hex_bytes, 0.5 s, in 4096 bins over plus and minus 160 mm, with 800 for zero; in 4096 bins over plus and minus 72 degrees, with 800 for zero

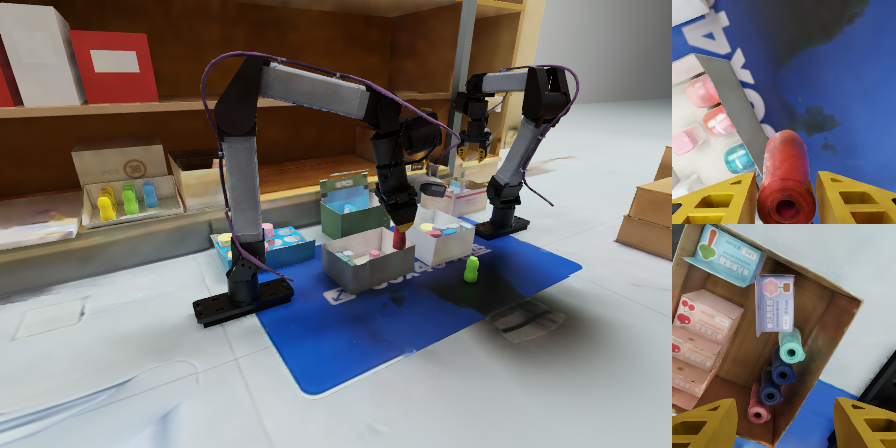R 467 262 1184, 8 99 10, 84 -1 -54, 42. L 137 286 671, 24 97 4, 15 0 -99, 25. Camera 449, 0 39 92, 100 0 0

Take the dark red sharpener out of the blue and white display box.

8008008008008008008A9875939BF07DC7BC88BC42
